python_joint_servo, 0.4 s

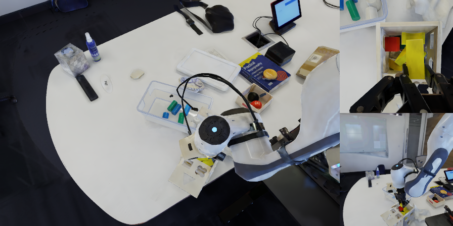R joints 78 27 -21 -128 -9 148 -49, 317 414 193, 16 -20 -97, -90 -43 -6, 32. Camera 122 690 968, 45 -28 -85, -55 -84 -1
arm.servo_j([1.362, 0.479, -0.361, -2.237, -0.151, 2.591, -0.862])
arm.gripper.move(0.032)

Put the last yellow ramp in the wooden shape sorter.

arm.servo_j([1.341, 0.686, -0.334, -2.166, 0.009, 2.711, -0.979])
arm.gripper.move(0.000)
